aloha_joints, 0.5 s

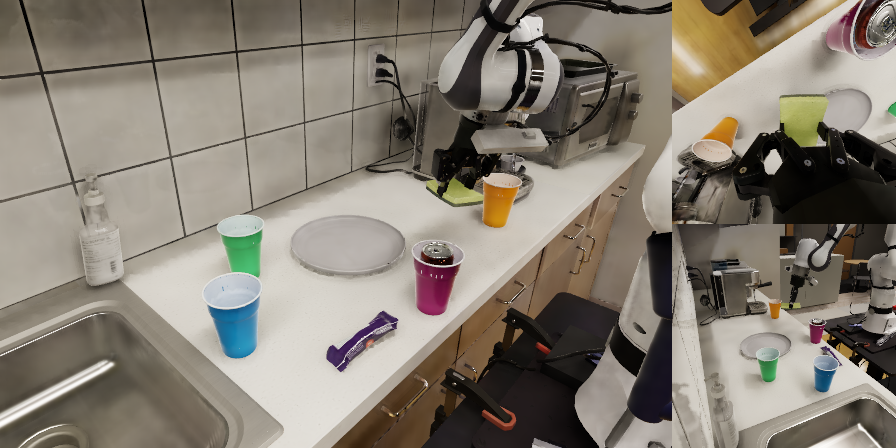R joints -8 -2 -22 -152 11 163 -17, 417 -243 292, 23 -6 -97, 45 89 5, 58. Camera 5 545 654, 61 -65 -46, -73 -69 0
[-0.144, -0.031, -0.388, -2.648, 0.199, 2.853, -0.289, 0.67]

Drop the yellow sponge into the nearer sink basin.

[-0.137, -0.172, -0.253, -2.753, 0.007, 2.831, 0.030, 0.56]
